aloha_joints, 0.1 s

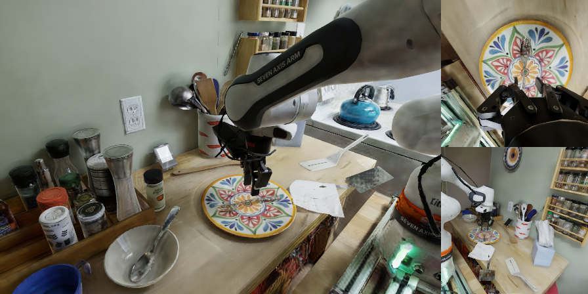R joints -51 -48 84 -153 65 125 95, 349 174 68, -1 2 -100, 90 -43 -2, 46. Camera 24 616 467, 64 -62 -46, -69 -73 3
[-0.894, -0.831, 1.468, -2.663, 1.140, 2.183, 1.661, 0.52]

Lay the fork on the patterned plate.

[-0.759, -0.904, 1.240, -2.654, 0.989, 2.039, 1.748, 0.52]
